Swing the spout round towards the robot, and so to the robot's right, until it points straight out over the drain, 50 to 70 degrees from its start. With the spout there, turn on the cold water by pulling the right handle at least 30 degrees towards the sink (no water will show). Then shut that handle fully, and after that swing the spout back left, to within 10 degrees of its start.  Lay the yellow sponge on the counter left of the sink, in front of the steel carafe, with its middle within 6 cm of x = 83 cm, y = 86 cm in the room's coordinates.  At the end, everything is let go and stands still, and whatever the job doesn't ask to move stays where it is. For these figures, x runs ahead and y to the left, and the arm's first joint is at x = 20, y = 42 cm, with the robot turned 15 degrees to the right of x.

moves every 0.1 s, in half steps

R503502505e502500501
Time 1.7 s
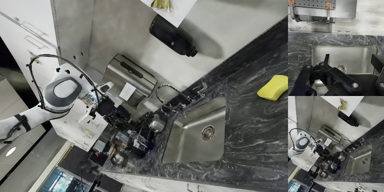C508 R432529380476597503424480562088e383450279

R508506515503500497500e506498506
R517512534508498494500e515494511
R527518556511498491500e525492520
R537528576514496488500e537488530
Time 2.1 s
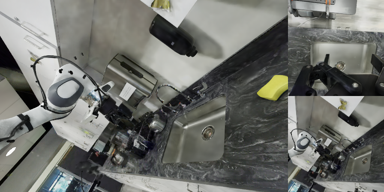C508 R434530385479598507423479561088e384450280

R545536591519496485500e546486541
R553540606520496481500e552486549
R556544618523494480500e555486559
R557548626524492476500e556488570
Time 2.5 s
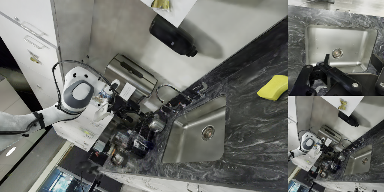C508 R440536401488597519421479557088e391448287

R554548636527490475500e556490578
R551548641528490471500e553494585
R546544644528488469500e549498592
R539542644529488467500e543502597
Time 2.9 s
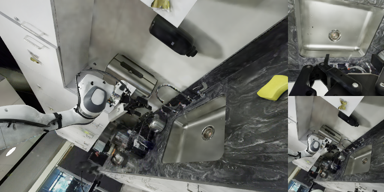C508 R445542419498595532417481552088e397447296

R532538642529488467500e536506601
R525534635529486467500e529510603
R517528629529486467500e521514601
R509524620529486467500e514518596
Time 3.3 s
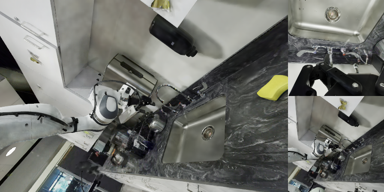C508 R448548441512587548411488544088e401448311

R502518609528484469500e509520593
R492514600528484471500e503522585
R487510588525486472500e497522577
R487506576522488475500e494522567
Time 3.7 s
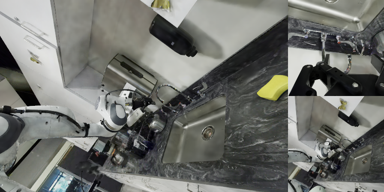C508 R445551455519577561407495536088e402451323

R489502562519488479500e493520556
R492498548515492484500e493516544
R498496533510494488500e495512530
R504492520507496492500e497506518
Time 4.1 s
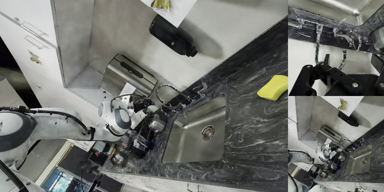C508 R442552461521571567405498532088e401453329

R509490513504498495500
R510490507
R508492507
R507494504
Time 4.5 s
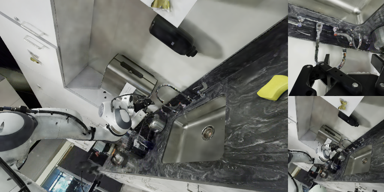C508 R443552462522570568405500531088e401453329

R507494504
R503498503
hold
hold
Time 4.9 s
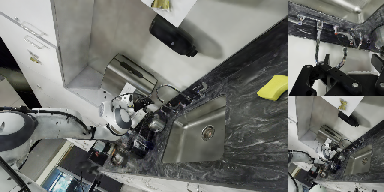C508 R444551462522570568405500531088e401453330

hold
hold
hold
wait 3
R506514521504500499467
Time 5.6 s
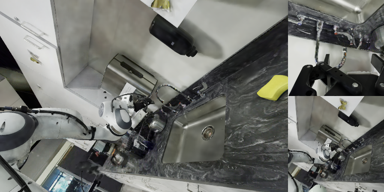C508 R443551462522570568405500531088e401454330

R510530541507502498467
R516548557509502497470
R521560569511502497480
R523566576513504498489
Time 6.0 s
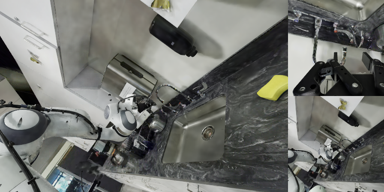C508 R445557469524566571405501531056e402458339

R523564580513504498500
R523562580515504498500
R521558582515504500500
R520556584515504500500
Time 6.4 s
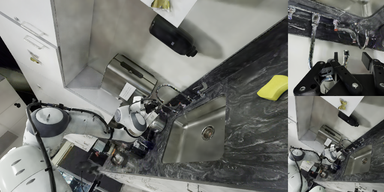C508 R447565477527562574405502532055e404466350

R522552584515502500500
R524546587515502500500
R525544589514502502500
R526534592514502502500
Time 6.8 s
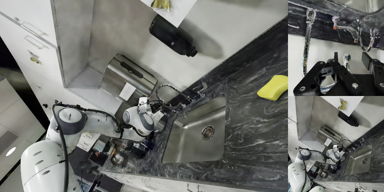C508 R450572488528557577405503532055e406476360

R525526589511502504500
R522516572510502503500
R519510562507502504500
R517506553505502504500
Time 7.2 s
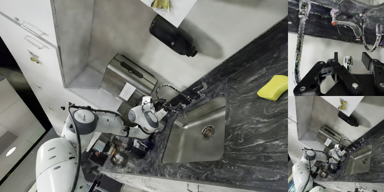C508 R452575499529553580405503532055e407486367

R516504549505504506500
R515506538502504507500
R513508533500502506500
R513508527500502506500
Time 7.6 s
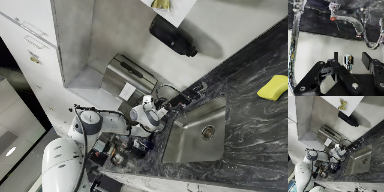C508 R453575504529551581406502533055e408490369

R513508525498502506500
R514508523498502506500
R513508525498502506500
R512506521498502506500
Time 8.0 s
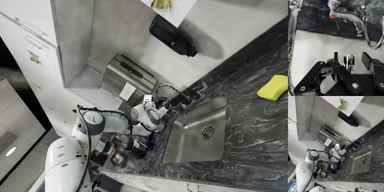C508 R454575507529550581405502533055e408493371

R510506514498502506500
R510506509498504506500
R509506505498504506460
R508506502498502506460
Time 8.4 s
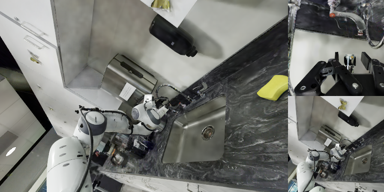C508 R455576508530550582406502533053e408494371

R506506502496502505460
R504504501496502505460
R504502501499502504467
R500502500499500502476
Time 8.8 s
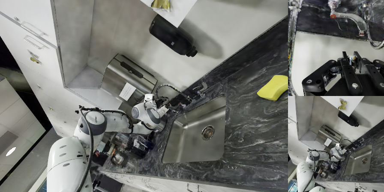C508 R456576508530551581406500535021e409494371

R496500501499498502480
R496500501498498499480
R496500501498498499480
hold
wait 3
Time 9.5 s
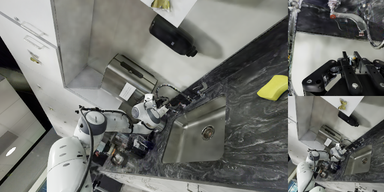C508 R456576508530551580406500535021e409494371

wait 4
R496500499
hold
R496500499
R496500499
R500500481
R500500465496500501490
R501502444493500502490
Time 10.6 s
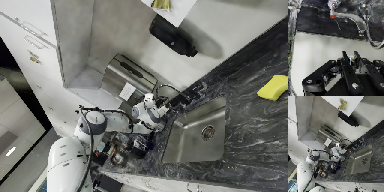C508 R456576508529552580406500534021e409494371

R501502423491500501490
R505502403489502503490
R509500388489504503490
R517500378488506505514
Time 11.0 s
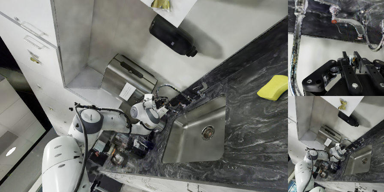C508 R455576502528555579406500533020e410489368

R525500372489506503500
R536498371489508503500
R538496378491508503495
R531492401495508503487
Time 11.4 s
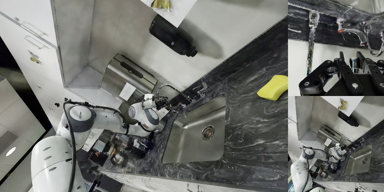C508 R457577491527560575406500534028e411481363

R538490411495510503489
R550490419498512501500
R553490424498512501500
R552490434499510502500
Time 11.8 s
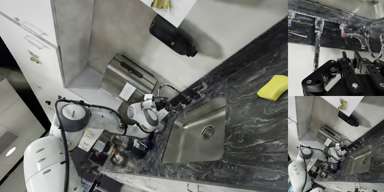C508 R458578484527563573406500535022e412477360

R552488441500510500500
R551488444500510500500
R551486449500512500500
R548486452500510500500
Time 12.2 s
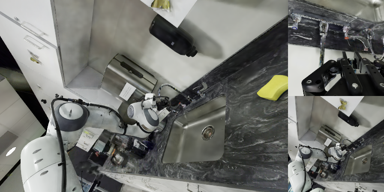C508 R460578481528564572407500536022e413476358

R548484454500510500500
R547484456500510500500
R541484460502510501500
R536484465502508501500
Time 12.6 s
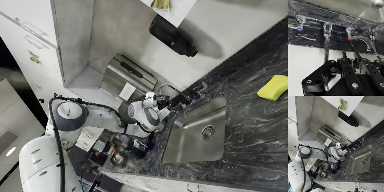C508 R463578479529564571407500537022e414475357

R528484469502508501500
R523484472502508501500
R521486471502506501500
R521486473502506501500
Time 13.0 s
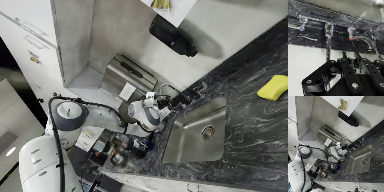C508 R464578478529564571407501538022e414475357

R520486475502506501500
R514486481
R505488489
R499494498
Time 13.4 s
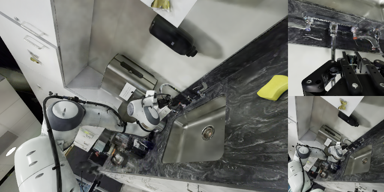C508 R467576474531564570408500540022e415473355

hold
R497504503
R496506505
R496506505
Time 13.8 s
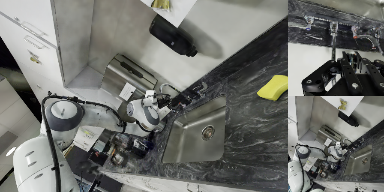C508 R467575474531564571408500540022e415472354

R496506505
R496506505
R496506505
R496506505
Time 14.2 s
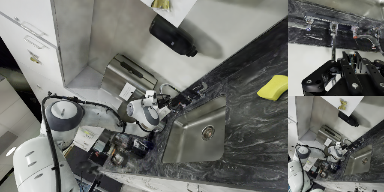C508 R467575474531564570409500541022e415472354

R496506505
R498504506
R501502504
R501502504
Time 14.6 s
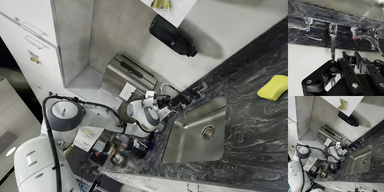C508 R466576474531564571409500540022e415473355

R503500505
R503498505
R503498505
R503498505500500500530
R503498505500500500530
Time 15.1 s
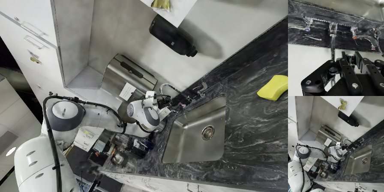C508 R466576474531564571409500540025e415473355

R501500504500500500528
R501500502500500500519
R500502500498500499510
hold
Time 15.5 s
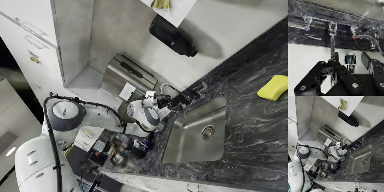C508 R466576475531563571408500540053e415473355

hold
hold
hold
hold
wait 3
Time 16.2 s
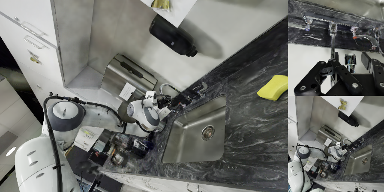C508 R466576475531564571409500540053e414473355

R489500474497496497500
R480498448495492494500
R474500423492490491500
R467494402490486491500
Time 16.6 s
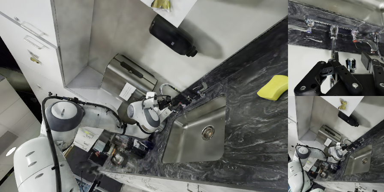C508 R465578471531565569408504538053e414472354

R489492407486478485500
R513492418481472480500
R545496441478468476500
R569502460475468478500
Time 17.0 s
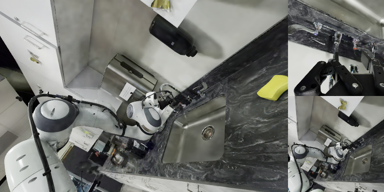C508 R468579462530569567405516525053e416469350

R579508476475468478500
R580506491477466478500
R581508502477466478500
R581514510477466478500
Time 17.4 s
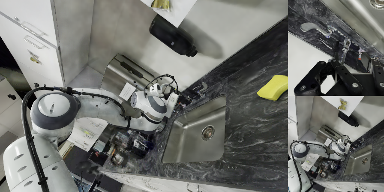C508 R480581459528573562405528510053e425469346

R584518513480466477500
R585520518480466477500
R585522518480466477500
R586522520480468477500
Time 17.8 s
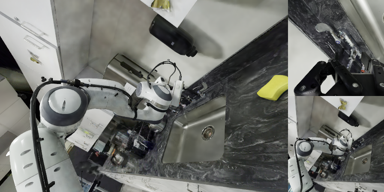C508 R492583459528578556409539490053e435473343

R588520521482468478500
R588520521482468478500
R587524523481468480500
R587528523481468480500
